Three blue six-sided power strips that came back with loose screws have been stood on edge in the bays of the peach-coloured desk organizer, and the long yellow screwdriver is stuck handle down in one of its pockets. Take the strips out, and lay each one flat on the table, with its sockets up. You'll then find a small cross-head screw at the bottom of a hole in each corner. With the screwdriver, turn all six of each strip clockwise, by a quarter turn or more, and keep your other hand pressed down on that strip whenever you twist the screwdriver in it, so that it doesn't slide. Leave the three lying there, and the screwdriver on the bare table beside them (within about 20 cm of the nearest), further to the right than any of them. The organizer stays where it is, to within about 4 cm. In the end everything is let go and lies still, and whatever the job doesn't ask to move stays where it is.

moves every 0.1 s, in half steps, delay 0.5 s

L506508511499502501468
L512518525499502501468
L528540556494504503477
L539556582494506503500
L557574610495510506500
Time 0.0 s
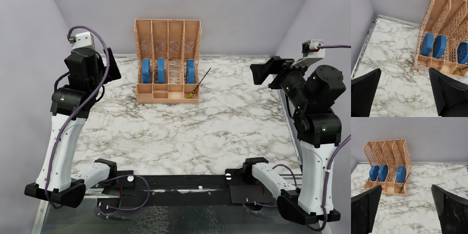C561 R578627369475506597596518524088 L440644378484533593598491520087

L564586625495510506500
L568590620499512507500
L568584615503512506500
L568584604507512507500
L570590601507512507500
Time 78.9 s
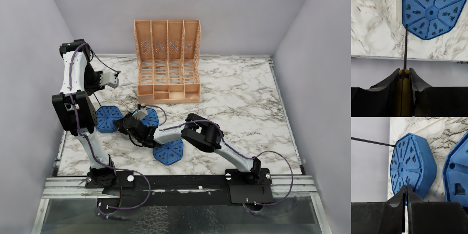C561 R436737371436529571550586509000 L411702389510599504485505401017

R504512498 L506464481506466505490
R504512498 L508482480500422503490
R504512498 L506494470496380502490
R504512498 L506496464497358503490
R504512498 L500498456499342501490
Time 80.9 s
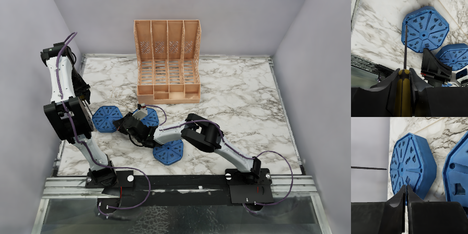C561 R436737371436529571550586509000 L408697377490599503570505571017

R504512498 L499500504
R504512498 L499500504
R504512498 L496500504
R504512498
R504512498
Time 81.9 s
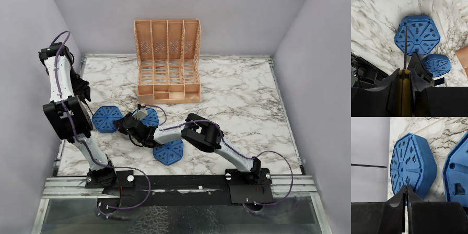C561 R436737371436529571550586509000 L408698379490599501558505582017

R504512498 L504500496497530500490
R504512498 L504500496497528500490
R504512498 L503500497500520500490
R504512498 L503500500500512500490
R504512498 L501500499500508500490
R504512498
R504512498
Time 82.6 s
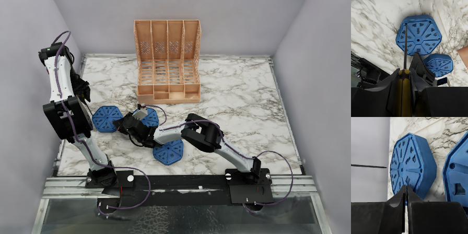C561 R436737371436529571550586509000 L408698378489599501562506578017

R504512498
R504512498
R504512498
R504512498
R504512498
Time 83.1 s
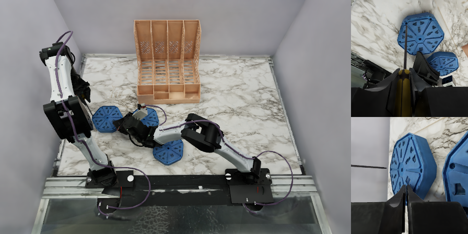C561 R436737371436529571550586509000 L408698378489599501567506574017

R504512498
R504512498
R504512498 L499500499500496500490
R504512498 L497500497500494500490
R504512498 L496500496500494500490
R504512498 L496500496
R504512498 L497500497
R504512498 L497500497
R504512498 L496512499494496497490
R504512498 L496526502490496496490
R504512498 L497530503488496495490
R504512498 L496532504488496495490
R504512498 L497524503493498496490
R504512498 L499514501
R504512498 L499508501
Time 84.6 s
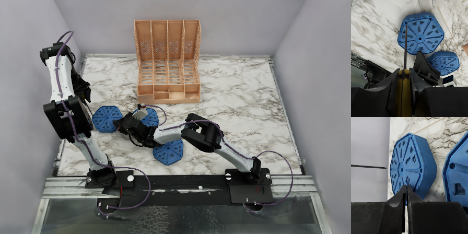C561 R436737371436529571550586509000 L408698378489599501568506573017

R504512498 L499508501
R504512498 L499508501
R504512498 L499508501
R504512498 L499508501
R504512498 L500506500
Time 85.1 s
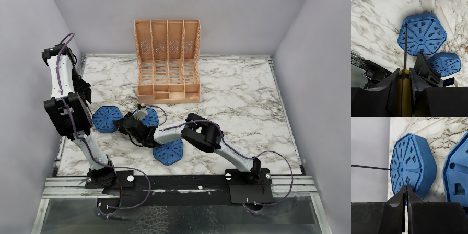C561 R436737371436529571550586509000 L408701378491600497567509573017

R504512498
R504512498
R504512498
R504512498
R504512498
R504512498
R504512498
R504512498
R504512498
R504512498 L506506500497502500490
R504512498 L511508500496504499490
R504512498 L500508497496500499490
R504512498 L490510496496496499490
R504512498 L492510503
R504512498 L496512513496500499490
R504512498 L498512509494552497490
R504512498 L497512503493604496490
R504512498 L497510500491650495490
R504512498 L497510500488676495490
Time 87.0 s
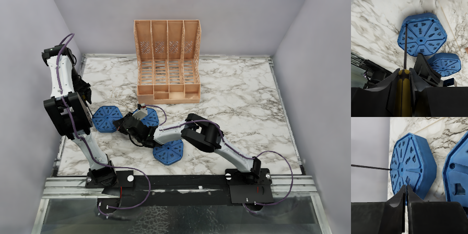C561 R436737371436529571550586509000 L408702378492600496567508574017

R504512498 L490510505487688493490
R504512498 L482508508486694492490
R504512498 L479510514486694492490
R504512498 L481510518486696492490
R504512498 L492510514485700489490
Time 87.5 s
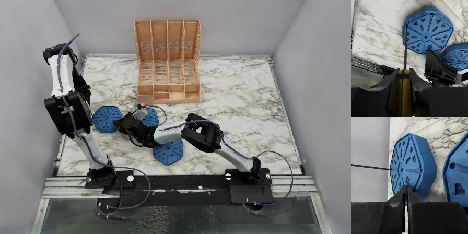C561 R436737371436529571550586509000 L408702378492600498594508534017

R504512498 L499510510484702488490
R504512498 L503510508484706488490
R504512498 L503510508484708488490
R504512498 L501508501487668491490
R504512498 L498508493487626493490
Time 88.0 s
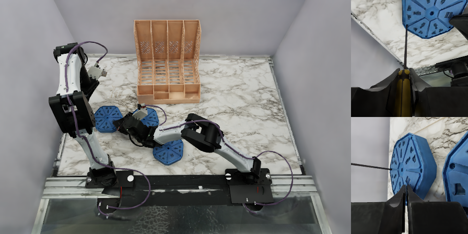C561 R436737371436529571550586509000 L408702377496600499582503443017

R504512498 L501484487497582500490
R504512498 L501460479506546503490
R504512498 L501452479510526504490
R504512498 L501446482512516505490
R504512498 L502452480514464502490
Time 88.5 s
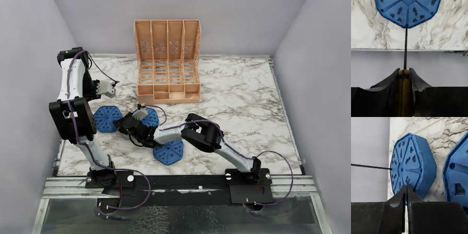C561 R436737371436529571550586509000 L407702377499600497496497400017

R504512498 L502464474514414497490
R504512498 L507472463514370491490
R504512498 L514474453515346487490
R504512498 L526476445513332482490
R504512498 L536478438512326481490
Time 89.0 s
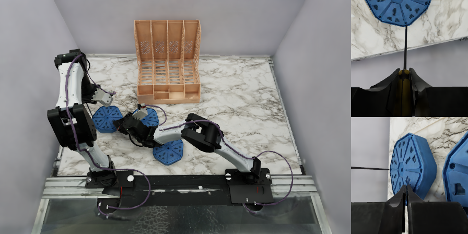C561 R436737371436529571550586509000 L407699375498600501474500404017

R504512498 L544480440506324484490
R504512498 L550482446504324487490
R504512498 L545484466500320492490
R504512498 L539488481497318492490
R504512498 L527488495497314494490
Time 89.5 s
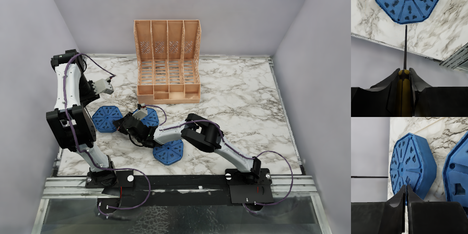C561 R436737371436529571550586509000 L408699368501600504555503417017

R504512498 L520490505494314495490
R504512498 L517492511494322495490
R504512498 L516492515494334495490
R504512498 L515492514496384496490
R504512498 L513490512499428499490
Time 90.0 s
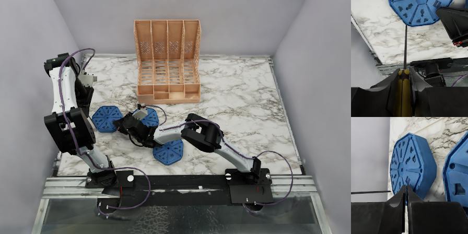C561 R436737371436529571550586509000 L412699362500600503600500497017

R504512498 L510486510501466499490
R504512498 L509486505503484500490
R504512498 L506486503503492500490
R504512498 L506486503
R504512498 L504488501
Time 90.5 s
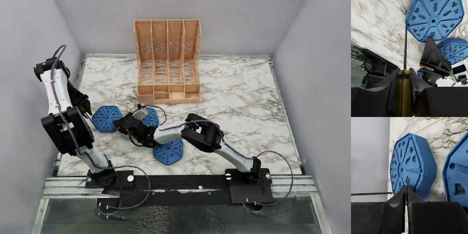C561 R436737371436529571550586509000 L412700363501600498561501580017

R504512498 L504488501
R504512498 L500488503
R504512498 L500488503504504501490
R504512498 L499490504506502503490
R504512498 L497492503
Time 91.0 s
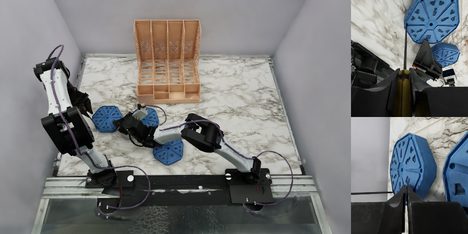C561 R436737371436529571550586509000 L412700364501600497550502587017

R504512498 L499496501
R504512498
R504512498
R504512498
R504512498
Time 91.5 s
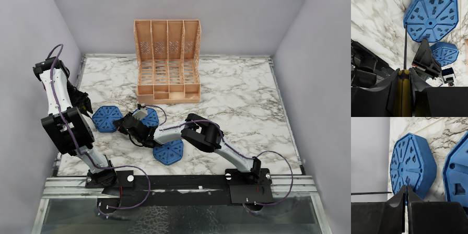C561 R436737371436529571550586509000 L413699364501600499550501587017

R504512498
R504512498
R504512498 L497502503500490500490
R504512498 L497500506499480499490
R504512498 L497500503499484499490
R504512498 L499500501499490499490
R504512498 L497512503494494497490
R504512498 L495522506490494496490
R504512498 L495528506488494495490
R504512498 L496532507487494493490
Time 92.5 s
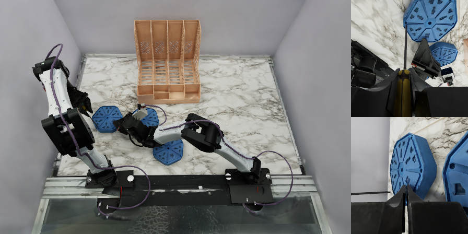C561 R436737371436529571550586509000 L413698364501600499549500587017

R504512498 L496524504488494495490
R504512498 L497518503493494496490
R504512498 L497512503494494497490
R504512498 L497510503494494497490
R504512498 L497510503494496497490
R504512498 L497510503494494497490
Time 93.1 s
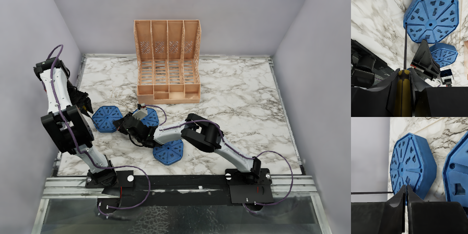C561 R436737371436529571550586509000 L412700365503600496548502588017

R504512498 L499510501496496499490
R504512498 L499506499
R504512498
R504512498
R504512498
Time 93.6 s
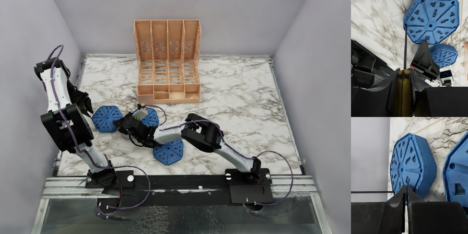C561 R436737371436529571550586509000 L412701365503600495547503588017

R504512498
R504512498
R504512498 L506504497499502499490
R504512498 L510506498497504497490
R504512498 L500506494496500499490
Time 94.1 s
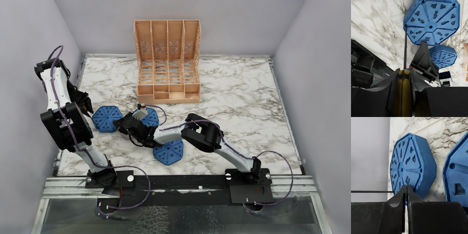C561 R436737371436529571550586509000 L412702365504600494546504589017

R504512498 L490508493496494499490
R504512498 L492508500496498499490
R504512498 L496510510496502499490
R504512498 L502510507500554497490
R504512498 L501510501504604496490
R504512498 L501508496510648493490
R504512498 L501508496512674492490
R504512498 L493510496511682491490
R504512498 L483510498511686491490
R504512498 L480510504511686491490
R504512498 L479510508511686491490
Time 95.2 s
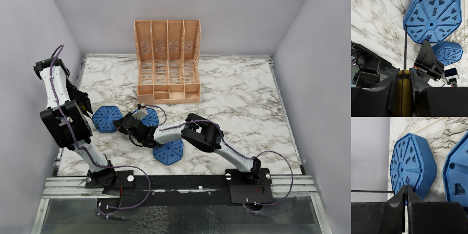C561 R436737371436529571550586509000 L412702365505600494562501578017

R504512498 L485510510511688491490
R504512498 L492510512512690490490
R504512498 L499510507512688490490
R504512498 L503508503514686491490
R504512498 L506508500512682492490
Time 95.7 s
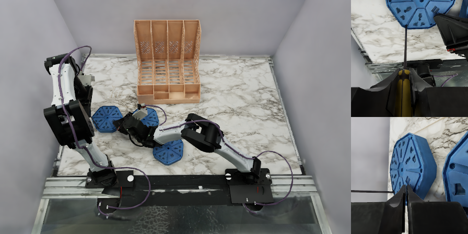C561 R436737371436529571550586509000 L413702364507600497597493478017

R504512498 L504508501512678492490
R504512498 L503508494507630495490
R504512498 L501508487503582497490
R504512498 L505486480509544502490
R504512498 L507464471519524506490
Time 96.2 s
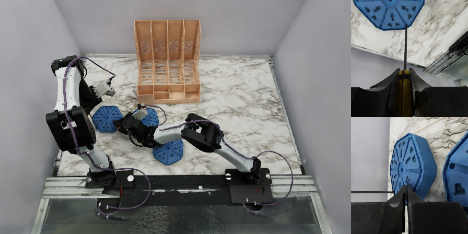C561 R436737371436529571550586509000 L412702362510599498530495405017

R504512498 L507456471520516508490
R504512498 L508454477520512508490
R504512498 L509474484507458501490
R504512498 L514494488494404495490
R504512498 L532502492488358489490
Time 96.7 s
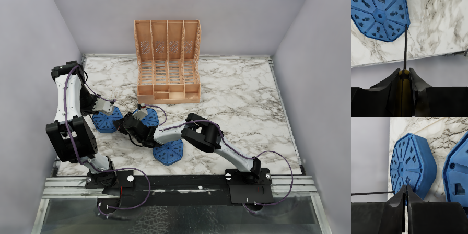C561 R436737371436529571550586509000 L412701361510600499479501402017

R504512498 L548498498488334489490
R504512498 L568498497488322489490
R504512498 L579496497488312489490
R504512498 L581498498487304491490
R504512498 L582500502486298492490
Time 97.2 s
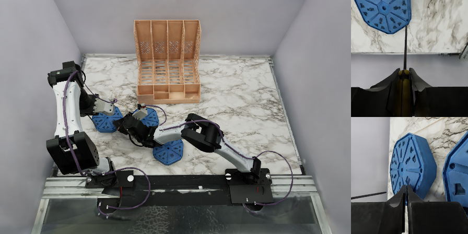C561 R436737371436529571550586509000 L413696358506599509499509400017

R504512498 L570502507484290494490
R504512498 L558502510484286496490
R504512498 L543502515484282496490
R504512498 L530500517486280498490
R504512498 L518500519486280501490
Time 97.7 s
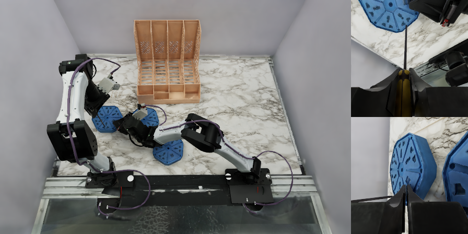C561 R436737371436529571550586509000 L423697361504600507580501440017

R504512498 L509500517486282501490
R504512498 L508500512487312499490
R504512498 L506500505489340500490
R504512498 L504494504494392500490
R504512498 L504492501499436501490
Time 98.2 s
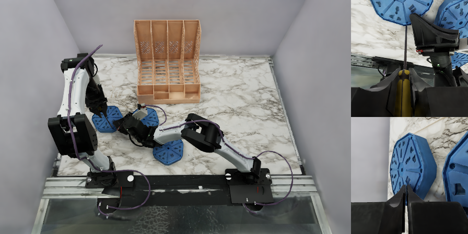C561 R436737371436529571550586509000 L430698363501600501590498543017

R504512498 L504494496497468500490
R504512498 L504498493497484500490
R504512498 L504498490497492500490
R504512498 L502498489
R504512498 L502498489
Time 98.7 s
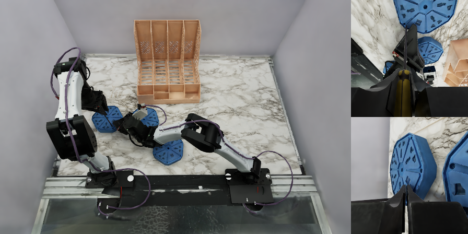C561 R436737371436529571550586509000 L428699366502600497517503598017

R504512498 L504496490
R504512498 L502496491
R504512498 L501498496
R504512498
R504512498
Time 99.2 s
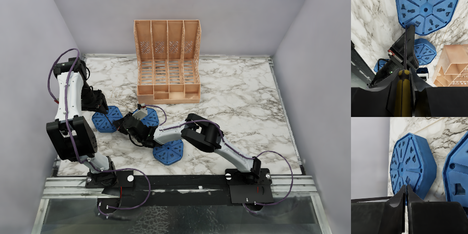C561 R436737371436529571550586509000 L428699366502600496506503600017

R504512498
R504512498
R504512498 L499502501
R504512498 L494502500500500500490
R504512498 L494502500
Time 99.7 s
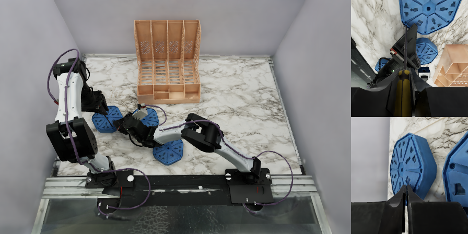C561 R436737371436529571550586509000 L429698365502600496506504600017

R504512498 L494502500
R504512498 L496502502
R504512498 L496502502
R504512498 L497510503496500499490
R504512498 L497520506491500498490
R504512498 L497526506489500498490
R504512498 L497528506487500496490
R504512498 L497520506491500498490
R504512498 L499512504
R504512498 L500508503
R504512498 L500506503
R504512498 L500506503
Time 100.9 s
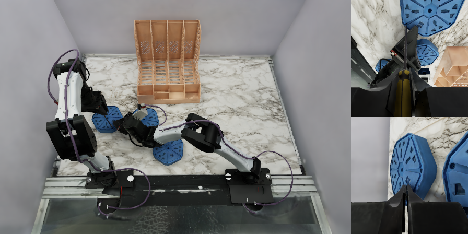C561 R436737371436529571550586509000 L428700365503600493505507600017

R504512498 L500506503
R504512498 L500506503
R504512498 L500504503
R504512498
R504512498
R504512498
R504512498
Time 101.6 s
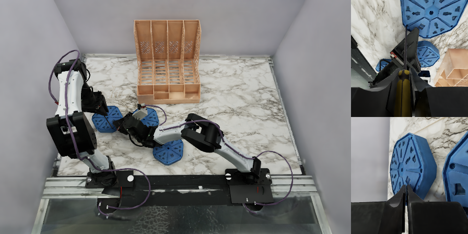C561 R436737371436529571550586509000 L428702366504599491505509599017

R504512498
R504512498 L506504500497502500490
R504512498 L510506498496504499490
R504512498 L499508499496500499490
R504512498 L484508499496492499490
R504512498 L489510500498544496490
R504512498 L499510501502598491490
R504512498 L503508500507644490490
R504512498 L503508497511670488490
R504512498 L497508494514682488490
R504512498 L490508490514686485490
R504512498 L484508494512688484490
R504512498 L480510498511690485490
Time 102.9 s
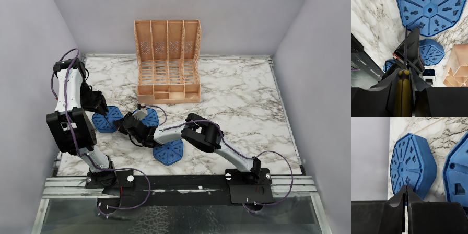C561 R436737371436529571550586509000 L427702366506599489526509596017

R504512498 L485510505511692485490
R504512498 L489510509509692487490
R504512498 L497508506509692487490
R504512498 L506508503509692487490
R504512498 L506508497511692485490
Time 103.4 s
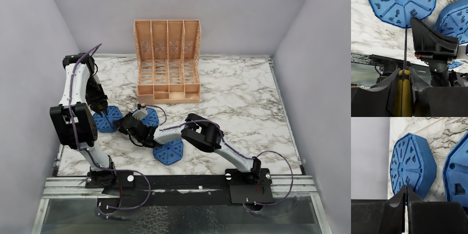C561 R436737371436529571550586509000 L429702366505600494599496516017

R504512498 L504508496511690485490
R504512498 L500506489508658486490
R504512498 L498506482505626488490
R504512498 L499484472513582495490
R504512498 L500464462523548499490
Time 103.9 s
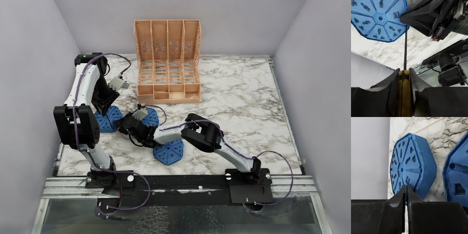C561 R436737371436529571550586509000 L430702364506600495557492418017

R504512498 L501456463523526499490
R504512498 L499450472524512500490
R504512498 L490464496511456500490
R504512498 L480480519498402496490
R504512498 L478488545494356495490
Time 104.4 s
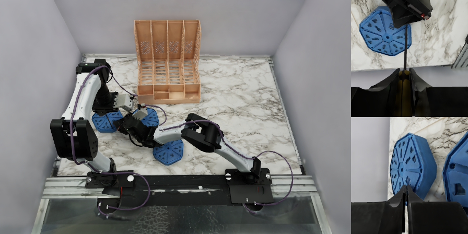C561 R436737371436529571550586509000 L429702362508600497491498400017

R504512498 L481488562494330495490
R504512498 L511488562498318496490
R504512498 L535484562501312496490
R504512498 L561484549500308497490
R504512498 L578484539500304497490
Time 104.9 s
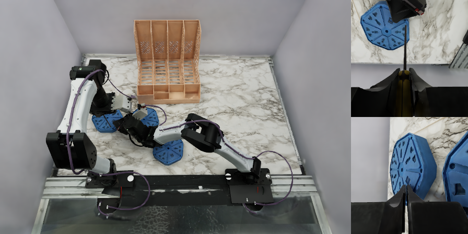C561 R436737371436529571550586509000 L427697362507600503514502401017

R504512498 L578486528497298497490
R504512498 L576488521494292497490
R504512498 L556488522494286497490
R504512498 L539488525493280499490
R504512498 L525488526492278500490
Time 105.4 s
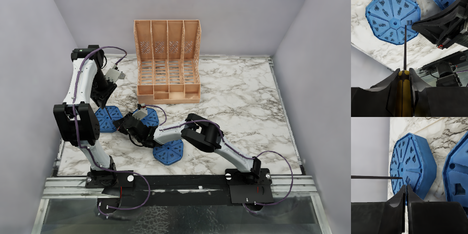C561 R436737371436529571550586509000 L430699374504600503591498459017

R504512498 L514490524492278500490
R504512498 L505490518494326500490
R504512498 L503484514499376501490
R504512498 L502482510504424501490
R504512498 L502482507507460501490
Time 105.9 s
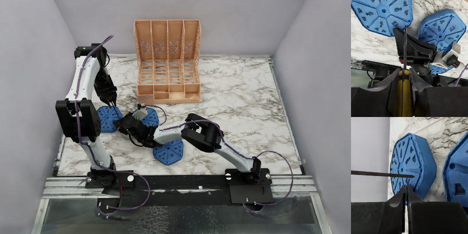C561 R436737371436529571550586509000 L438699377501600500589499547017

R504512498 L500482503507478501490
R504512498 L499482501509486502490
R504512498 L500482500509490502490
R504512498 L500482500510494501490
R504512498 L500484500507498501490
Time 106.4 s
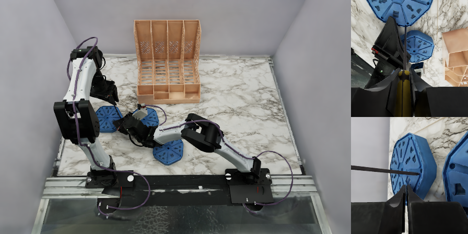C561 R436737371436529571550586509000 L437700379502600494530505595017

R504512498 L500492503
R504512498
R504512498 L500504503
R504512498 L500502503
R504512498 L500502503
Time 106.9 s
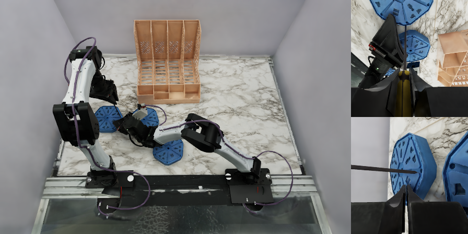C561 R436737371436529571550586509000 L437699379501600497522503598017

R504512498
R504512498
R504512498 L500502503
R504512498 L500502503
R504512498
R504512498
R504512498
R504512498
R504512498
R504512498
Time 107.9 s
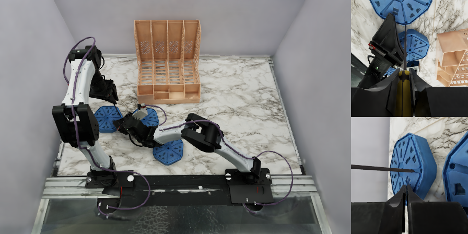C561 R436737371436529571550586509000 L437698379501600497522502598017

R504512498
R504512498 L497500503500486500490
R504512498 L495500509499474499490
R504512498 L495500506500478500490
R504512498 L494500503500486500490
R504512498 L496500502500494500490
R504512498 L496500502
R504512498 L496512504496494499490
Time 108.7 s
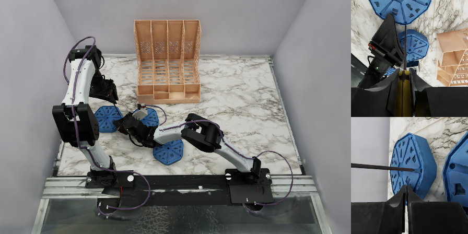C561 R436737371436529571550586509000 L437698379501600498521502598017

R504512498 L495522506491494498490
R504512498 L495526506490496499490
R504512498 L496526504490496499490
R504512498 L497514503494496500490
R504512498 L497506500
R504512498
